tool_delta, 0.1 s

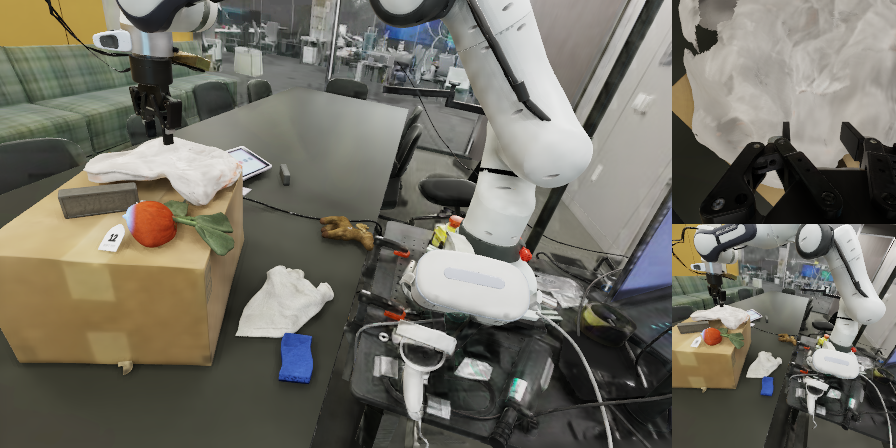R -359 278 740, 0 100 0, 85 0 -52, 54. Camera 651, 8 52 85, 99 -15 0

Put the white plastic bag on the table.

R495483503500500494501
